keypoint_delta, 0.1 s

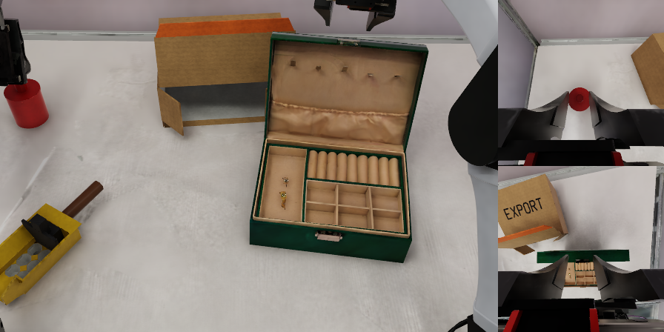R 147 443 696, 7 78 62, 99 1 -13, 53. L -395 578 759, 3 40 92, 100 0 -3, 39. Camera 699, 1 74 67, 100 -1 0

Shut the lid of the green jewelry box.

R499507492497492509505495505 L500500500504500500495500500
